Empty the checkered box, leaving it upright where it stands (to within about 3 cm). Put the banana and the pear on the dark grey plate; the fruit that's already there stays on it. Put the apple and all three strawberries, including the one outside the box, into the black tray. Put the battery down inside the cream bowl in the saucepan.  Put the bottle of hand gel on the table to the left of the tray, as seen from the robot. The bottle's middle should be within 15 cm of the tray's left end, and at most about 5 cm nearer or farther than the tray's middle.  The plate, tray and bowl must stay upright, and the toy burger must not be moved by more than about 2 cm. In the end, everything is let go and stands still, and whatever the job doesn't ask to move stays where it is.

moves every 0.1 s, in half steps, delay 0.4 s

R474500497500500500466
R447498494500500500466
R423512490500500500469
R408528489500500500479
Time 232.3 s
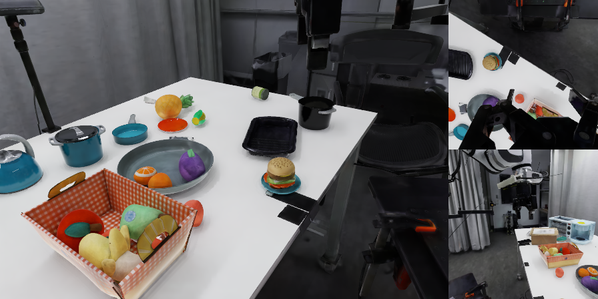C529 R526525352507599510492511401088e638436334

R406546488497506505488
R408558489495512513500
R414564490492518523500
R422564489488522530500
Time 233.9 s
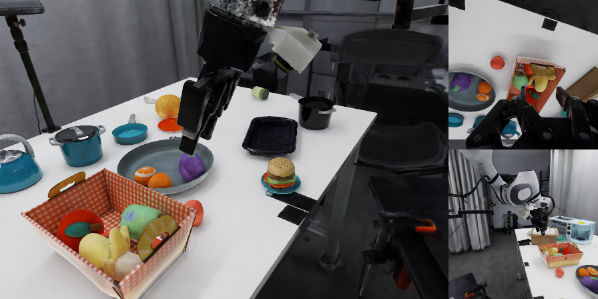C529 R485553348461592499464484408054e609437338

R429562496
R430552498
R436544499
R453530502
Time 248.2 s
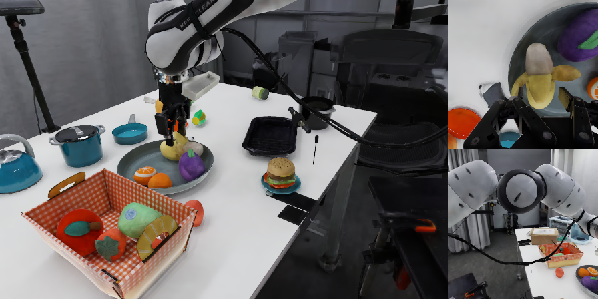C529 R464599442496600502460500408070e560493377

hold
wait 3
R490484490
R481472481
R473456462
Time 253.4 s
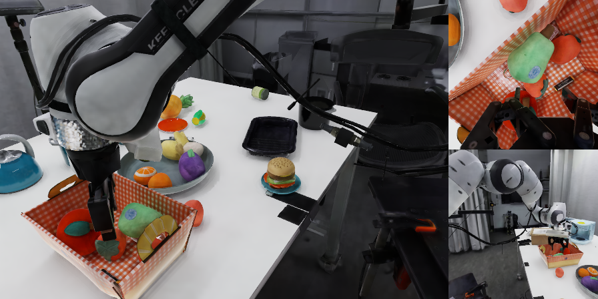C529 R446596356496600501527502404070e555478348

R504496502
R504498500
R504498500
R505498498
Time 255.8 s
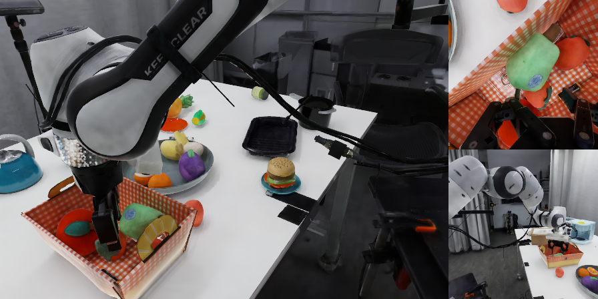C529 R447602357500600501527501404070e553483348

R478528502
R478526502
R478526502
R478528502
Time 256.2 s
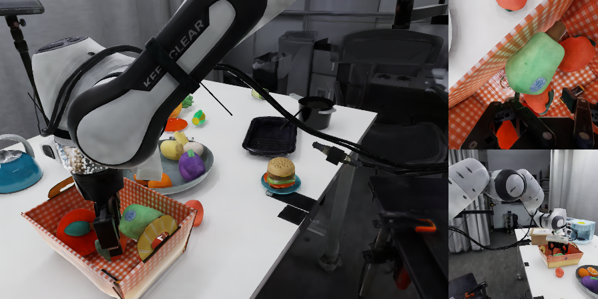C529 R447605357500600501527501404070e552485348

R478524502
R477522501
R477518501
R477516501
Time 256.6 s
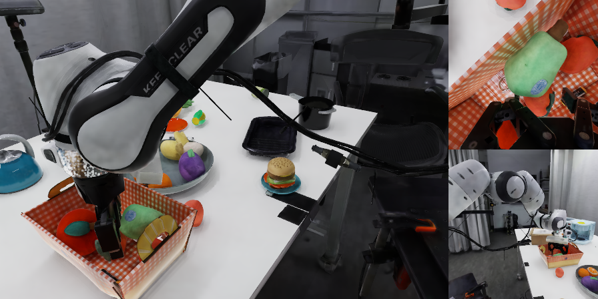C529 R447607357501600501527501404070e552486348

R477516501
R477514501
R481514501
R486512501
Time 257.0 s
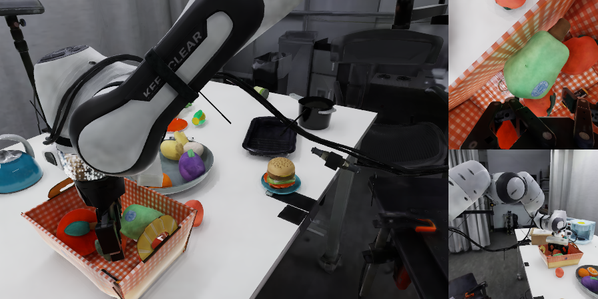C529 R447608357501600501527501404070e551487348

R491506500
R495500497
R498496495
R502496496
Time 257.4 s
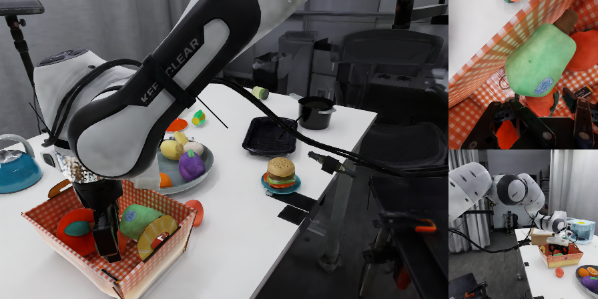C529 R445609357500600501526501404070e551488348

R505496496
R506498497
R505498498
R505498498
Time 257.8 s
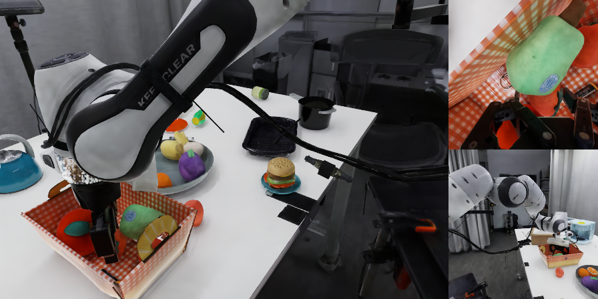C529 R444610357499600500525500403070e550490349

R506498501
R506498501
R506498501
R505498498
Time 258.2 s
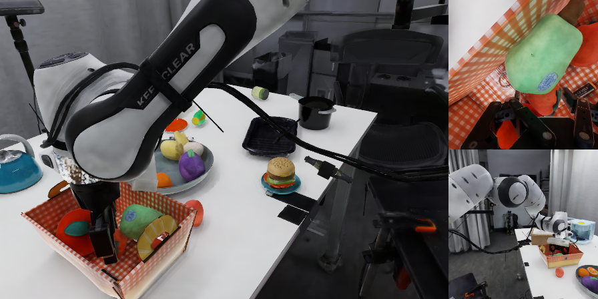C529 R443610357499600500526500403070e550490349

R505498498
R505498498
R505498498
R504496500
R504496500
R503496499
R502496501
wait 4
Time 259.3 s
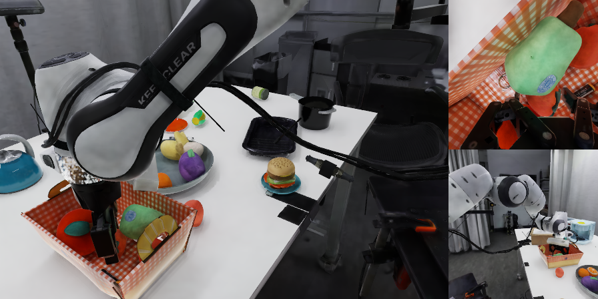C529 R444610357499600499526500403070e550490349

hold
R500500500500502500460
R500500500500502500460
R500500500500502500460
R500500500500500500460
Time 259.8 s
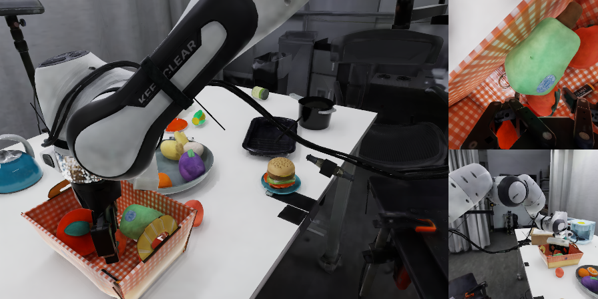C529 R444610357499600499526500404070e551489349

R500500500500500500460
R500502500501500498460
R499502502501500498460
R499500502501500498460
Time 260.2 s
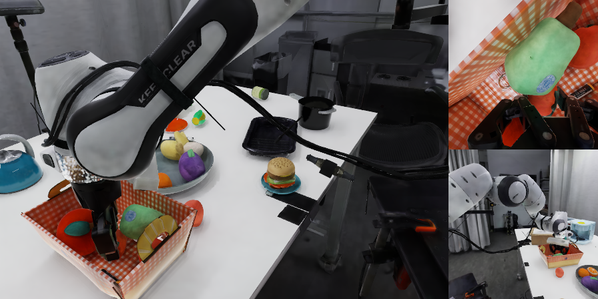C529 R444610357499600499526500403046e551489349

R499500502
hold
hold
hold
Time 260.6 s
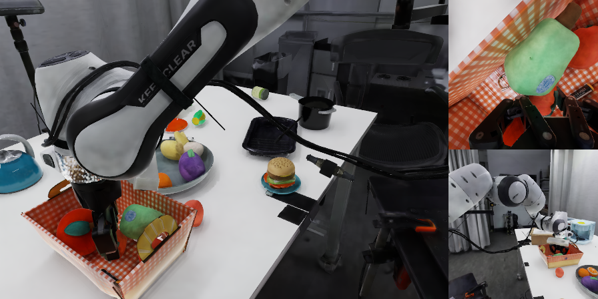C529 R444610357499600499526499403045e551489349

R497502501
R495502502
R496502500
R495502502
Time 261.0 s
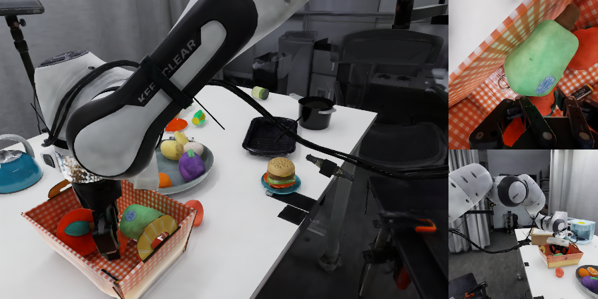C529 R445610357500600499526499403045e551489349

R497480494
R497458485
R498418470
R502384458
R518358467
R537344482
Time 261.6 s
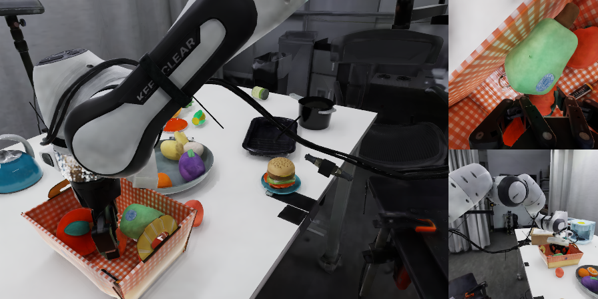C529 R444609357500600499526499403045e551489348

R559382516
R578424545
R587462566
R589492576
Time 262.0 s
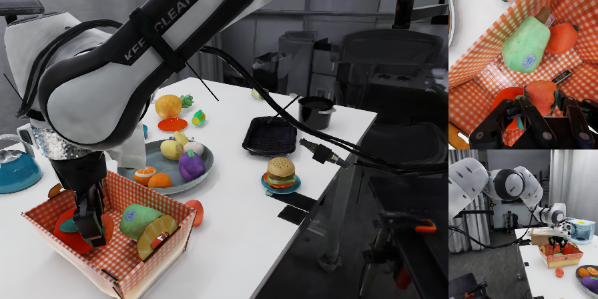C529 R442594353499600500527500404045e553482347

R581504576
R574506573497496505490
R570506568497496505490
R570502568497496505490
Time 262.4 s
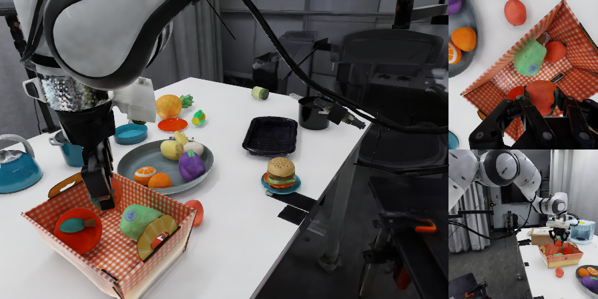C529 R449581359500600501525501403045e560471348

R567500569497496505490
R565498569497496505490
R565498569497496505490
R563498569499496506490
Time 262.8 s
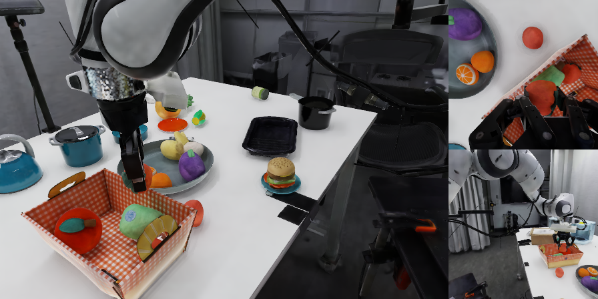C529 R459582372502600501525500403045e565466353

R563500569498496508490
R563500569498496508490
R563500569499496506490
R562500570499496506490
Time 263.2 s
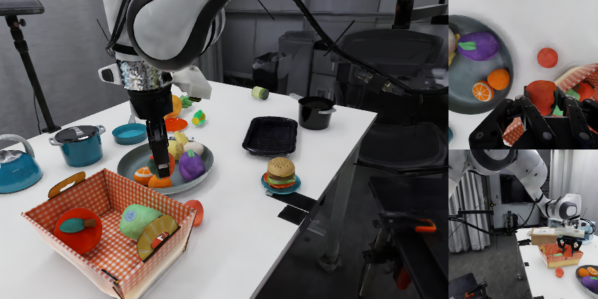C529 R469583386503600501525500403045e569462357

R559500571499496506490
R557500570499496506490
R557500570499496506490
R557500570498494508490
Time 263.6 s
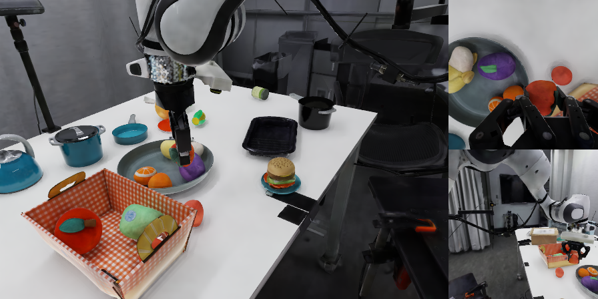C529 R478584398502600500525500403045e573460360

R556500569498494508490
R556500569499496506490
R555500571501496507490
R553500570501496507490
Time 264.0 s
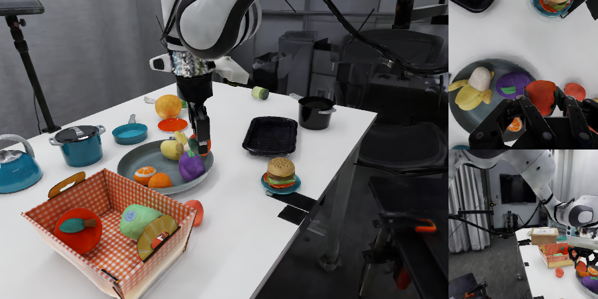C529 R486585410503600500525499403045e576459364

R553500570501496507490
R555500571501496507490
R553500570501496507490
R552502572501496507490
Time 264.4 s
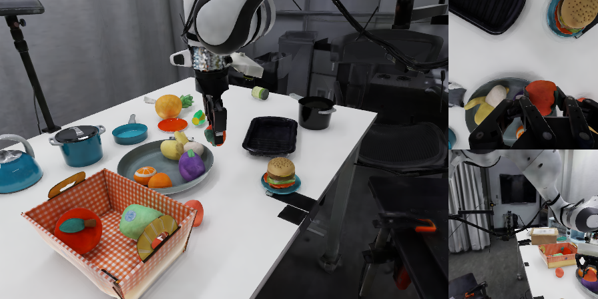C529 R493586421503600500525499403045e578459368

R549502573501496507490
R549504573501496507490
R546508575501496507490
R545510577501494507490
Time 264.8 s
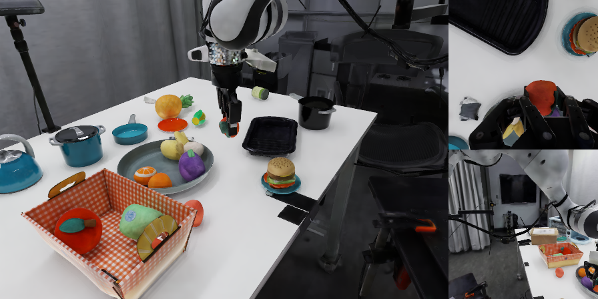C529 R502587433503600500525499403045e581459372

R541514579501494507490
R537524582501496507490
R535534583501496507490
R530542583501496507490
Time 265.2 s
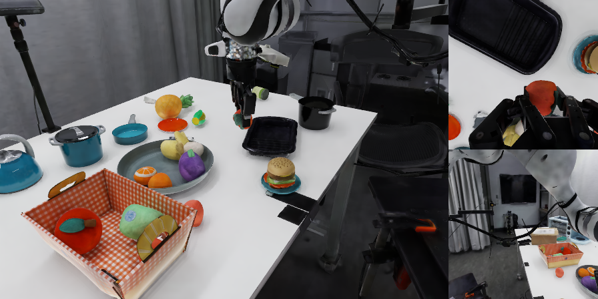C529 R512587444503600499526499403045e584459375

R526556578502496505490
R521568575503496506490
R515572568503496506490
R506558551502496508490
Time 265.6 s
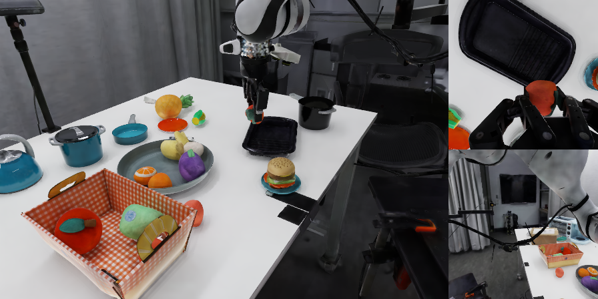C529 R520589455503600499526498403045e586461380

R499554543501496507490
R496546537502496505490
R492542532503496506490
R492538527503496506490
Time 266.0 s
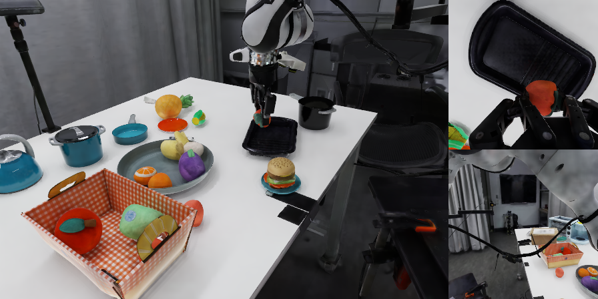C529 R527598465503600499526498404045e585467386

R493536526503496506490
R494530524503496506490
R494526524503498506490
R495524522503498506490
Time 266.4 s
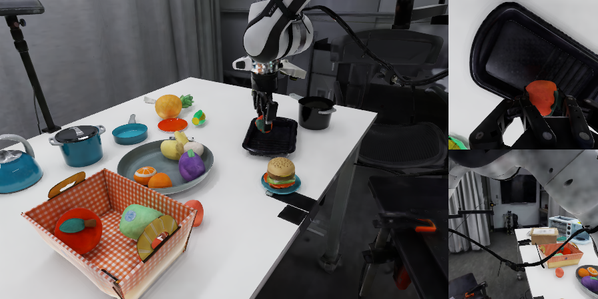C529 R528603468503600498526498404045e584471390

R495524522503498506490
R496524520503496506490
R494520519503496506490
R491514516503496506490
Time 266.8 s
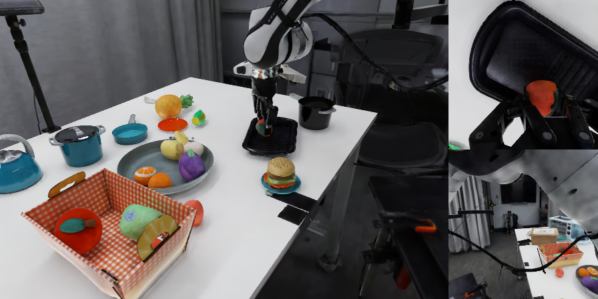C529 R529607470503600499526498404045e584474391

R491510513503496506490
R489506512502496508490
R492506511502498505490
R492506511502498505490
